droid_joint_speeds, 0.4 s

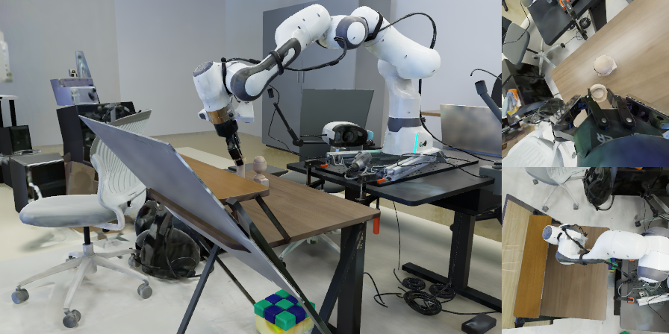R joints -5 57 -6 -66 -7 99 24, 627 -158 95, -44 -13 -89, 44 83 -34, 41. Camera 1327 1075 391, -50 -83 -22, -86 52 0

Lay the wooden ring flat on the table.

[0.00, -0.06, 0.02, 0.13, 0.02, -0.10, -0.05, 1.00]
